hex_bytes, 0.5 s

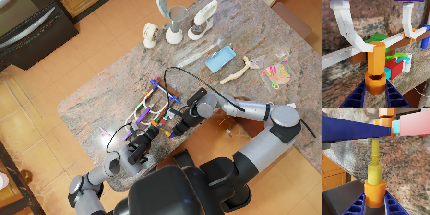R 52 886 2, -57 70 -43, 44 70 56, 25. L -15 909 43, 40 75 52, 46 -66 60, 26. Camera 960, 0 99 17, 100 0 0

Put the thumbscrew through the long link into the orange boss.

7E387C890800800800FFF800800800800800800FFF
